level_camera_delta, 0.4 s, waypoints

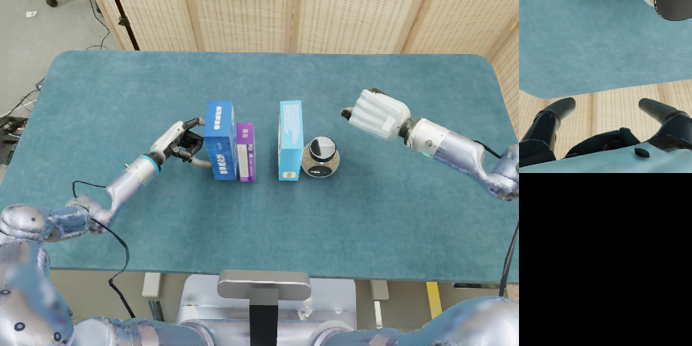R 241 656 482, 22 77 60, -94 0 35, 67, tips 3 90 122, -9 146 136, -17 81 89, -32 82 77, -48 76 69. L -133 753 465, 100 1 -5, 5 3 100, 96, tips 15 72 135, 25 159 140, 39 79 103, 47 79 80, 66 76 77. Camera 849, -1 89 46, 100 1 0

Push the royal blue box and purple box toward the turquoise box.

R500500500500500500507t500500500i500500500 L474513501502500505464t499506497i502490502
